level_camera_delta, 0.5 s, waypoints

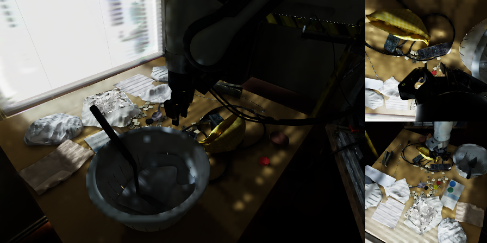R -1 414 520, -3 100 -1, -50 -2 -87, 48. Camera 534, 1 64 77, 100 -2 0

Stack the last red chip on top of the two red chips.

R390571531500522497501
